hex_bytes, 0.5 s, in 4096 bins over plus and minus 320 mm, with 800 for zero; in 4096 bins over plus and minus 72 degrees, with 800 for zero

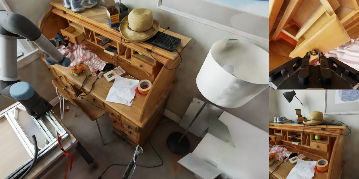R -635 826 1234, 23 35 91, 57 71 -42, 22. Camera 1024, 0 79 61, 100 0 0

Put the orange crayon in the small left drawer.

8017FE7DB8038048017F5
